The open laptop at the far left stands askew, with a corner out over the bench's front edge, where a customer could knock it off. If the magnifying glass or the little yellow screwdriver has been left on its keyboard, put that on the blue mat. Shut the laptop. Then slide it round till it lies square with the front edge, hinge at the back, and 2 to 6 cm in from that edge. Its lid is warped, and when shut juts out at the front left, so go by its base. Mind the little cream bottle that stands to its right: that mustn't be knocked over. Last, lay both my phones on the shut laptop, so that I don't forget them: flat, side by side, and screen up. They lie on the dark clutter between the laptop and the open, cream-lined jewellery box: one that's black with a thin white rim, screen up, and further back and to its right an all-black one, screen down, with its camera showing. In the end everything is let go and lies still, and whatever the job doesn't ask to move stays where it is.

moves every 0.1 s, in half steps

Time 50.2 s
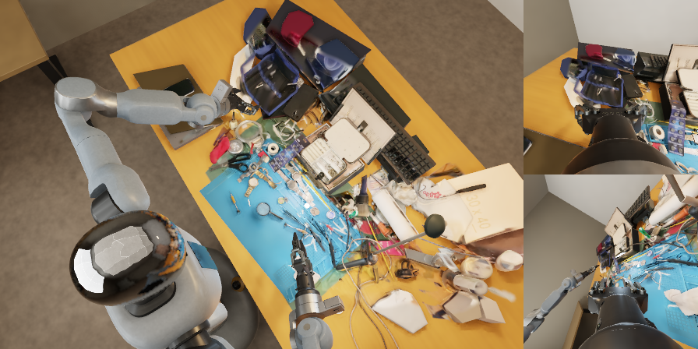C569 R529794306490534594540587473046e538710166 L496813439549567556575501433100e373734385

R484510553511494521500 L568508485503494495500
R483508555513494522500 L566518488503494495500e544602501
R485508556513494522500 L565524490504494493500e547602496
R486508554511494521500 L554536488503492495500
R486508554511496521500 L551540489505492496500
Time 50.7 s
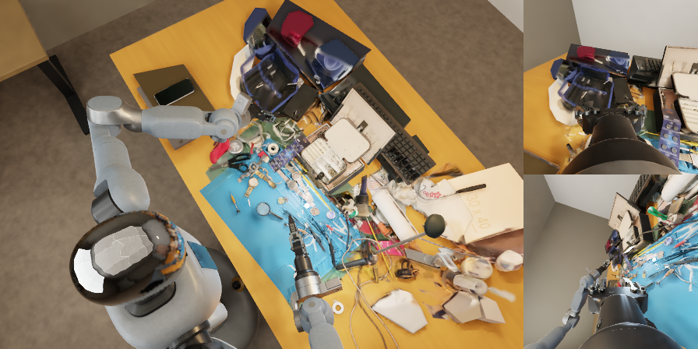C569 R524794320480520596523596485046e551714185 L513818435549562561578500437100e385757385

R485506556513496522500e528554554 L555542491503494495500
R485506552512494519500e521558543 L550544491502494497500
R494506534509496512500 L529526499504494498500
R495504527505498510500 L525522497
R495504527505498510500 L523522500501496498500
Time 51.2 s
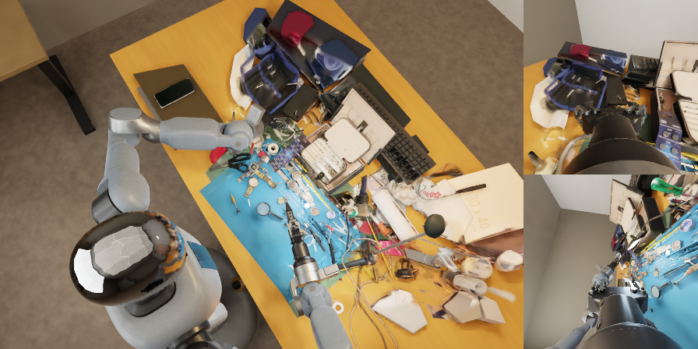C569 R521795330474508596509599494046e556724195 L524826433549559564580498440100e395769382

R492502528506498509500e504536516 L524522496501496498500
R497504521505498508500e502536508 L517518499
R495502516505498508500 L515514498501498498500
R496502514503498507500 L512512500
R497502512 L510512499501498498500
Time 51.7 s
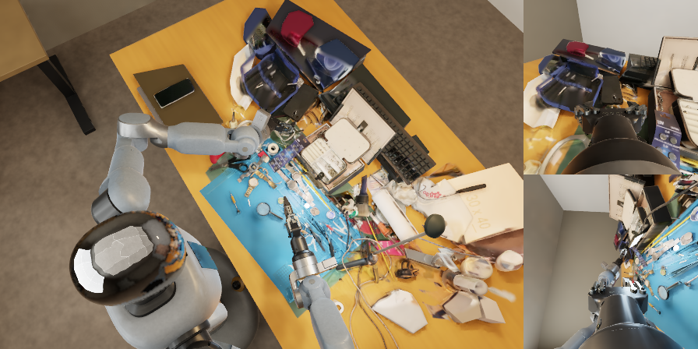C569 R520795335472503596503600498046e557730199 L528829432549557566581498441100e400774381

R500500512502500504500 L509508501e512518491
R498500511 L508510498
R496502511502498504500 L505512499500498500500
R497500510 L505512499
R500502504 L503508499
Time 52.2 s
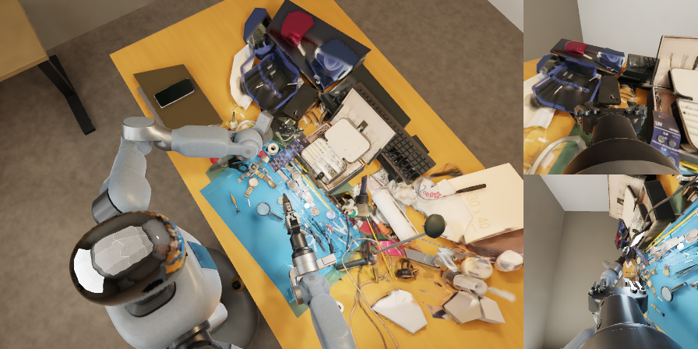C569 R519795337471501596501600500046e557732201 L530831431549556566581497442100e402777379

L499504502
hold
hold
hold
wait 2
L507510511
